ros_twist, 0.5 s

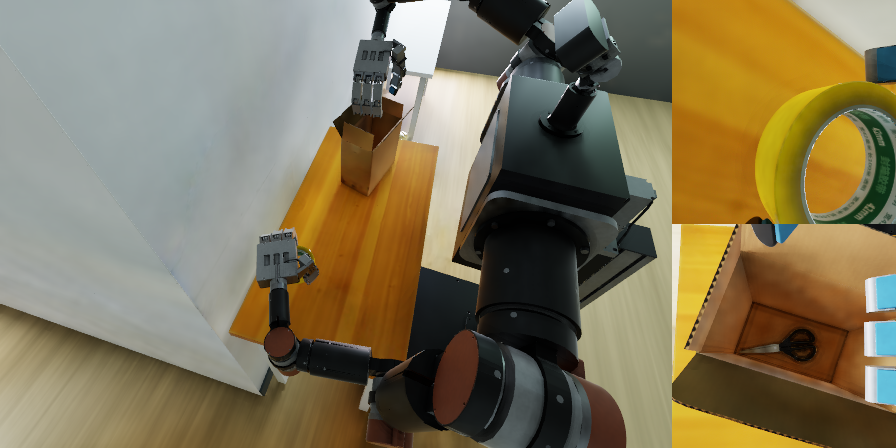R 397 -386 323, -10 -32 -94, -45 -83 33, 60, tips -100 -57 141, -114 -133 143, -86 -147 140, -59 -164 137. L 465 186 95, -6 -8 -100, 87 -50 -1, 85, tips -102 48 144, -129 162 144, -98 174 142, -55 164 136. Camera 194 601 942, 22 -57 -79, -93 -36 0

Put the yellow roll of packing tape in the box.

right_twist: {linear: {x: 0.000, y: 0.000, z: 0.000}, angular: {x: 0.00, y: 0.00, z: 0.00}}
right_gripper: {position: 0.060}
right_thumb: {thumb_x: 0.000, thumb_y: 0.000, thumb_z: 0.000}
right_index: {index_x: 0.000, index_y: 0.000, index_z: 0.000}
right_middle: {middle_x: 0.000, middle_y: 0.000, middle_z: 0.000}
right_ring: {ring_x: 0.000, ring_y: 0.000, ring_z: 0.000}
left_twist: {linear: {x: -0.008, y: -0.200, z: 0.191}, angular: {x: -0.69, y: 0.44, z: 0.10}}
left_gripper: {position: 0.082}
left_thumb: {thumb_x: 0.000, thumb_y: 0.000, thumb_z: 0.000}
left_index: {index_x: 0.000, index_y: 0.000, index_z: 0.000}
left_middle: {middle_x: 0.000, middle_y: 0.000, middle_z: 0.000}
left_ring: {ring_x: 0.000, ring_y: 0.000, ring_z: 0.000}
